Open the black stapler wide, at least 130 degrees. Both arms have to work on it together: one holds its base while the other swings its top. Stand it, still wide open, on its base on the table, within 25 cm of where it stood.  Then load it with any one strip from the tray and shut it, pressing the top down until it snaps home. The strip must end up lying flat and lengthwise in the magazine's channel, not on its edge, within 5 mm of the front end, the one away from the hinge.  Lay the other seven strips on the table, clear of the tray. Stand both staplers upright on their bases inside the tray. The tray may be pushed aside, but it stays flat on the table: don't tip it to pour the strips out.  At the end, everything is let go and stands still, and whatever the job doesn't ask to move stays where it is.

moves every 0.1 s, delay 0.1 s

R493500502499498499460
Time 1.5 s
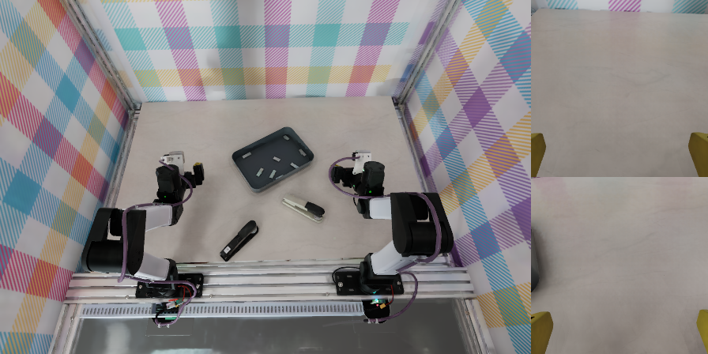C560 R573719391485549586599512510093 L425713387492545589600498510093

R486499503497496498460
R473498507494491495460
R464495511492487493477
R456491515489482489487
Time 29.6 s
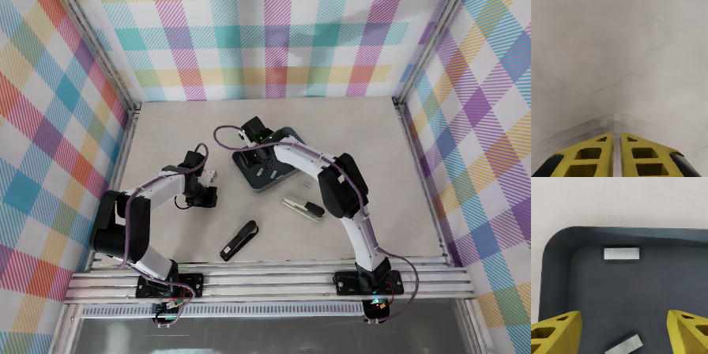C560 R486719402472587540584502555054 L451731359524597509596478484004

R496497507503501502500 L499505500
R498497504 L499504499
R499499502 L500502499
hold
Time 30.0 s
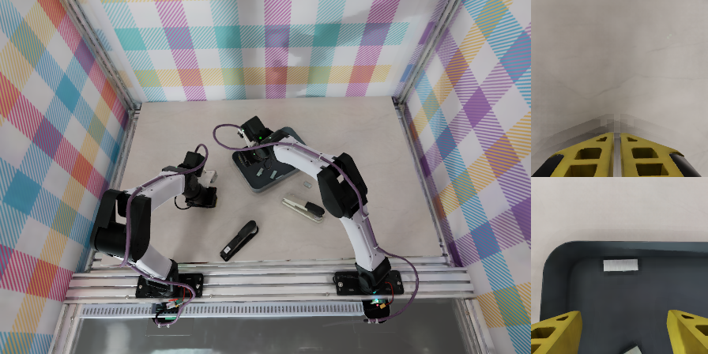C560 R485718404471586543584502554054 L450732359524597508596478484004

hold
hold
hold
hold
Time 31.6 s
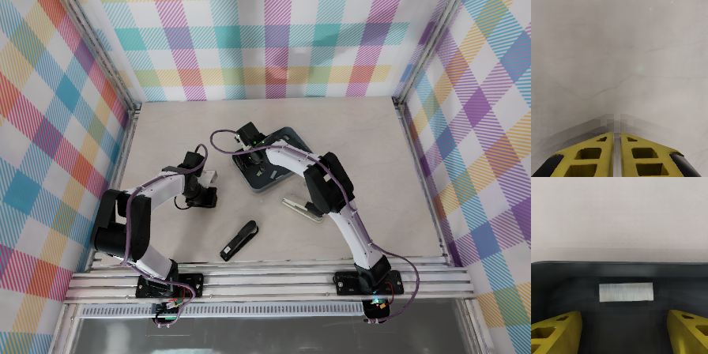C560 R481731409472586542584502554054 L450732359525597508596477483004

R497503507
R498506506
R499508505
R500505504
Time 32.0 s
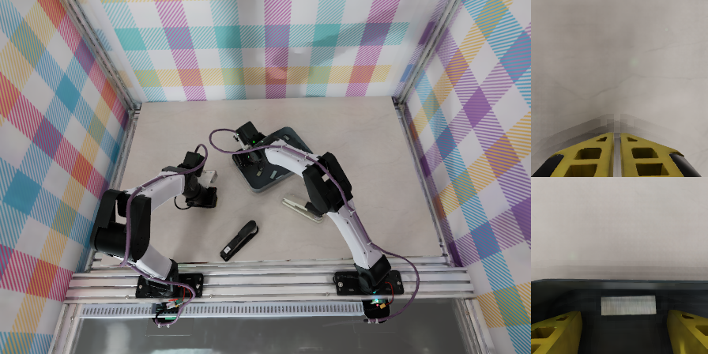C560 R479732411471586542584502554054 L450732359525597508596477483004

R500502503
R501502503
R501502503
R501502502
R501502502
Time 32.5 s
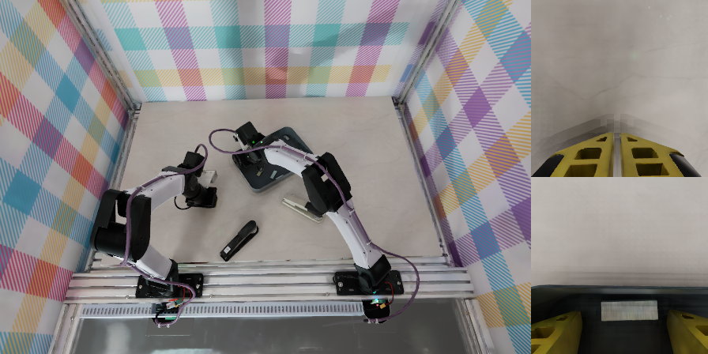C560 R479732411471586543584502554054 L450732359525597508596477483004

R501502501
R500502500
R501502500
R501502500
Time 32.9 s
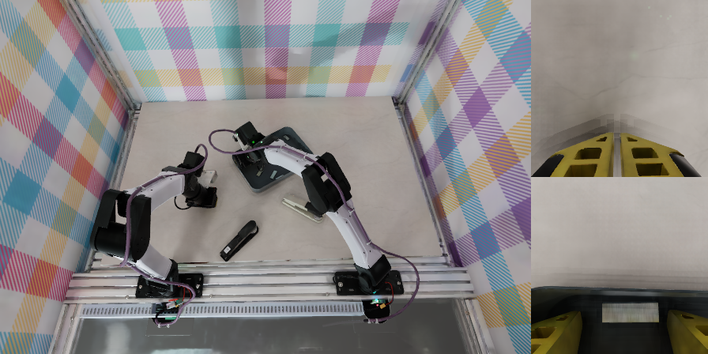C560 R479732411470585543583501555054 L450732359525597508596477483004

R501503500
R501502500
R501502500
R501502499
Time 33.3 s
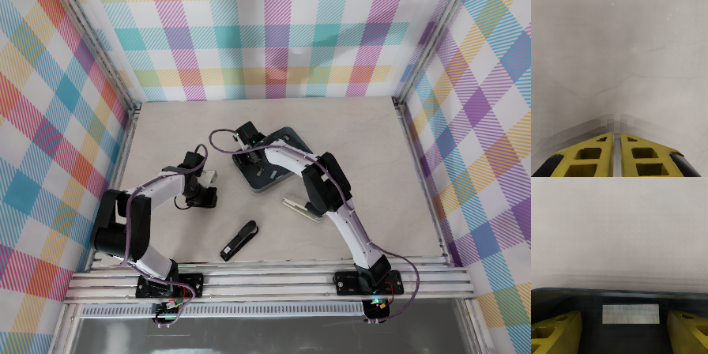C560 R479732411469585542583502556054 L450732359525597508596477483004

R501502499
R501501499499501500472 L500501500500500500496
R501501499499501500472
R502501499499501500486
R502501499499501499493
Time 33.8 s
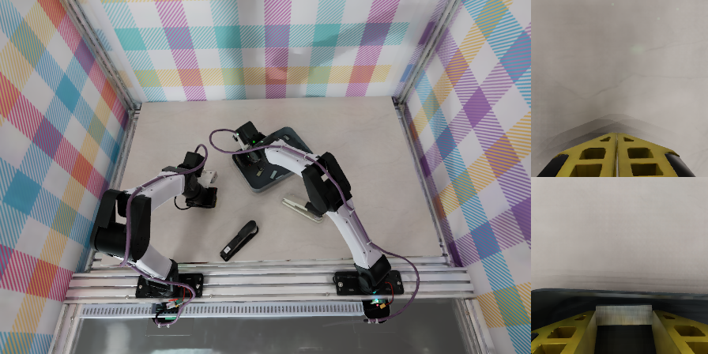C560 R479732411469585542583502556034 L450733359525597508596477484000

R501501499500501499493
R501501499500501499493
R504494495 L500491501
R506487491 L500482501
R512473483 L503466503501496501500
R517458475 L507450508503491501500
R534448471499504500490 L523450519508480503500
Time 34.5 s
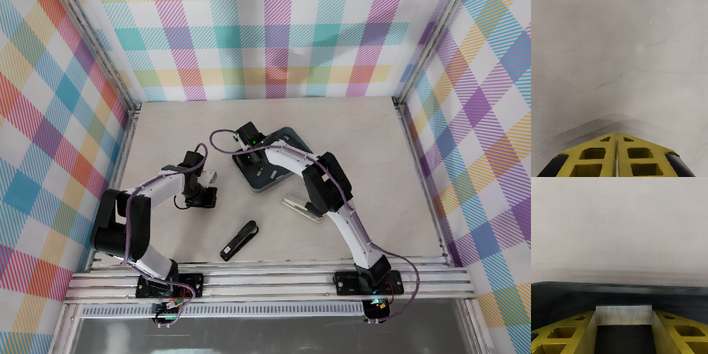C560 R480732410470586542583502556034 L450730359524597507596477486000

R545437474501507501490 L537460525510470506500
R560442477503511503490 L545476527510461507500
R573454482505514503490 L543484532511453508500
R581470483505517502490 L537489537512448509500
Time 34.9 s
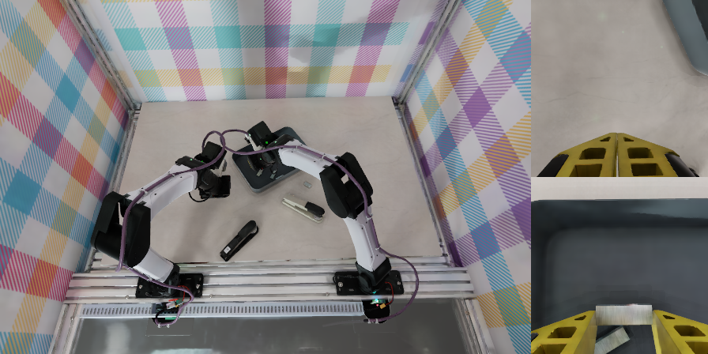C560 R495723400474588539586502551034 L464720364517597519598481505000

R579476486506518503490 L536488541515447509500
R575476488508518503490 L532486538515450508500
R573473489510518504490 L527485533514455507500
R571471490511516504490 L519487525511462507500
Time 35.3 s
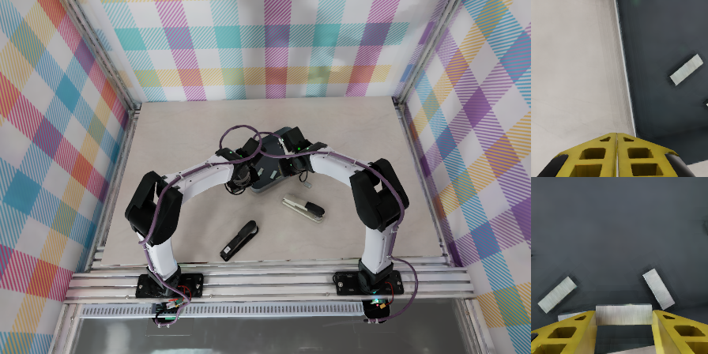C560 R522723393483590541594502535034 L479720376500595531589486544000

R572476488509515502490 L514488520509469507500
R563487490508512502490 L508489513507477507500
R552497491508509502490 L504490508505483507500
R529510495508504501490 L498491502504489507500
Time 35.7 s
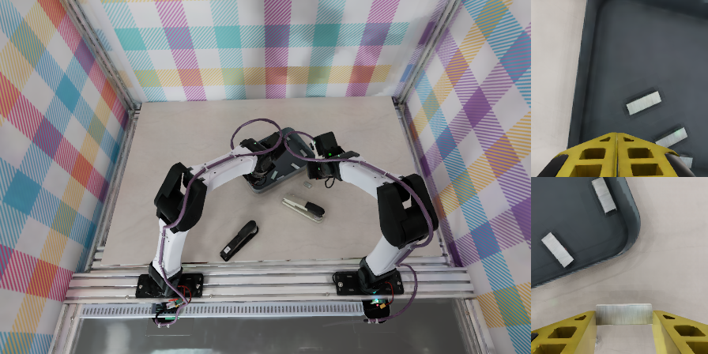C560 R547722389490589545599502517034 L487719383488593536574484566000

R510518499508500501490 L495491500503494507500
R498514505509497502490 L494492498502496506500
R495513508508497502490 L495492499502498506500
R495510506507497502490 L497492500502499505500
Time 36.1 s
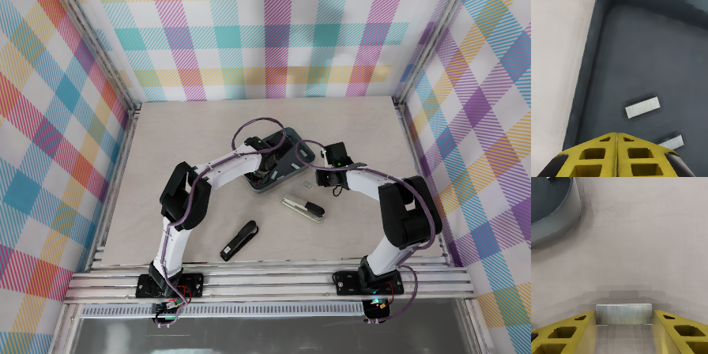C560 R554730386493588547599501513034 L487719384484592536569485570000

R495506505506497502490 L497493500502499505500
R495500503506497501490 L498494500502499504500
R496499501504498501490 L498497499501500503500
R497499498502498500490 L498499499
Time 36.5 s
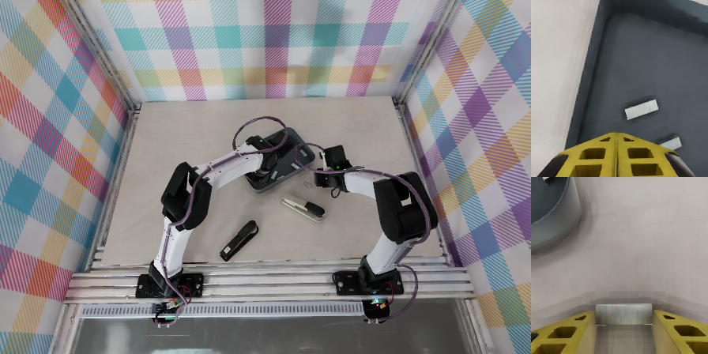C560 R553732388491586550599502513034 L487717384481591537569486571000

R498499497
R498499496
R499499497
R499499497
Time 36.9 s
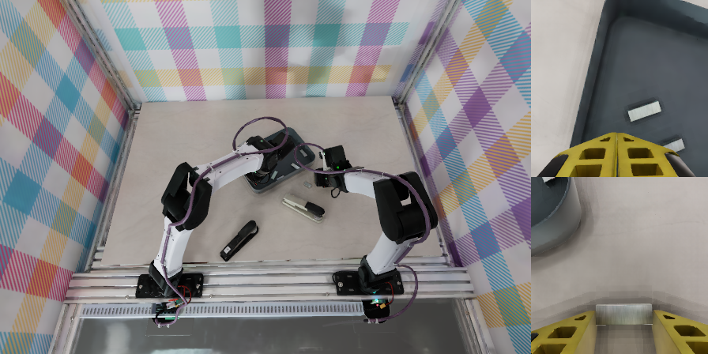C560 R553732389491586551599502514034 L486717383480591537570487571000

R499499496
R499499495
R499499495
R499500495
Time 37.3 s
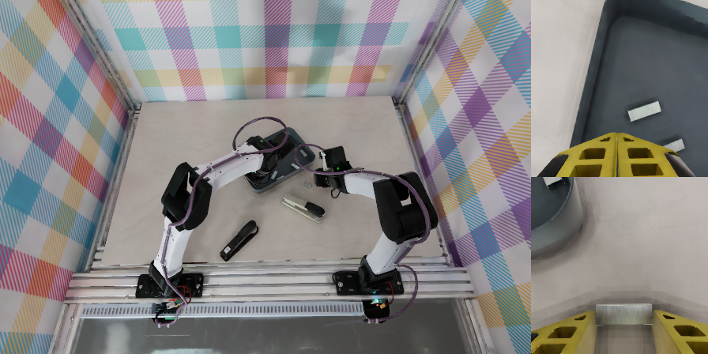C560 R553732389491585552599502514034 L486717383480591537570487571000

R500500496
R500500496
R500500497
R500500497
